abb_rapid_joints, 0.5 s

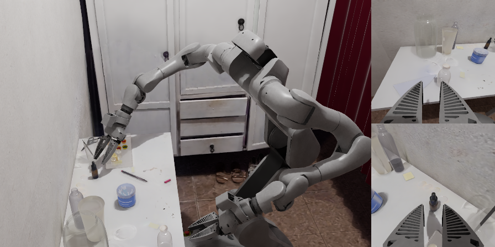R joints -82 -70 13 -106 56 -30 15, 519 -375 85, 64 30 -71, 42 -91 -1, 45. L joints 114 13 -25 -149 -12 28 -29, 339 230 138, 76 -35 -55, -42 -91 0, 41. Base. Camera 777 1144 1299, -34 -75 -56, -91 41 0
T_ROB_R: MoveAbsJ [-81.7,-69.6,12.9,-106.4,56.4,-29.9,15.2], vmax, fine, tool0;
T_ROB_R: g_MoveTo 44.9;
T_ROB_L: MoveAbsJ [114.2,12.9,-24.7,-149.4,-12.0,28.1,-29.3], vmax, fine, tool0;
T_ROB_L: g_MoveTo 41.3;
Set_base [0.0,0.0,0.0];

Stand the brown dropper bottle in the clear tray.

T_ROB_R: MoveAbsJ [-69.0,-68.0,-1.3,-101.9,53.8,-29.7,14.9], vmax, fine, tool0;
T_ROB_R: g_MoveTo 46.6;
T_ROB_L: g_MoveTo 42.5;
